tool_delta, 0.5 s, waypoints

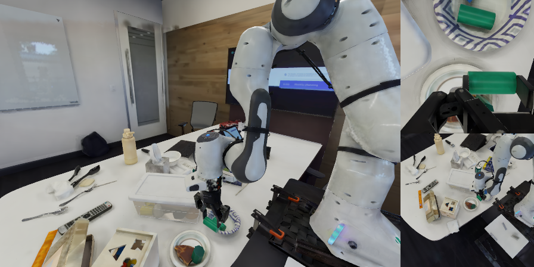R 59 508 472, 9 100 3, 79 -5 -60, 60. Camera 621, 1 32 95, 100 -3 0

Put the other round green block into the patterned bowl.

R570517503494505579459
